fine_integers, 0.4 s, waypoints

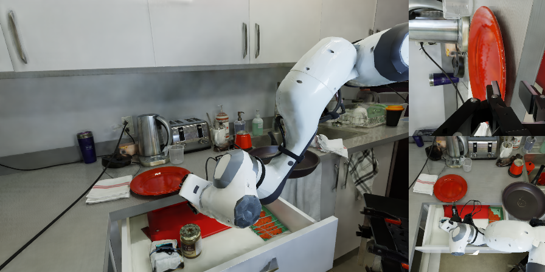R 767 220 219, 86 -43 -28, -26 11 -96, 31. Camera 355 708 573, 52 -82 -25, -85 -52 -7
76697,21960,21924,-11223,17892,-13523,3079

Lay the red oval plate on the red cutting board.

77018,23248,21758,-11321,17536,-13341,3099
